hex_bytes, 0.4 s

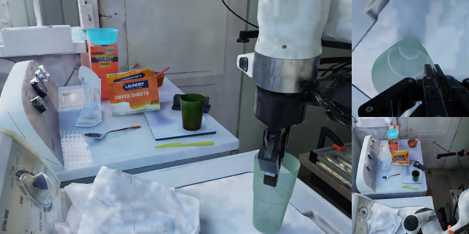R 161 306 460, 3 100 7, -46 8 -89, 4. Camera 445, 0 39 92, 100 0 0

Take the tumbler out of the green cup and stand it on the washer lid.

7FC7F67C88088067F6996
